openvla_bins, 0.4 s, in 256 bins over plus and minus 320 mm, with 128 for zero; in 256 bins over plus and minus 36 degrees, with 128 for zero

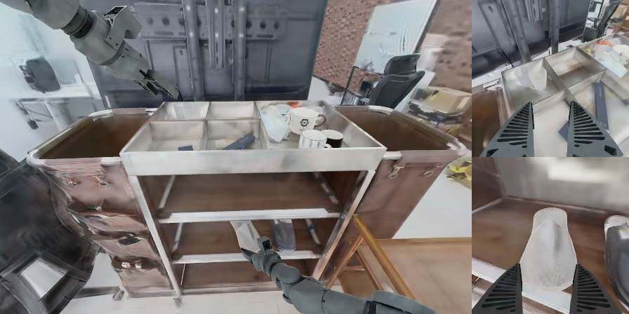R 81 435 923, -28 10 96, 93 -20 29, 99. L -219 -196 581, 29 22 93, 91 23 -34, 70. Base. Camera 745, 0 -83 -56

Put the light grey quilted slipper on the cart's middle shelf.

128 127 128 129 128 128 141 128 128 128 128 128 128 151 128 128 128
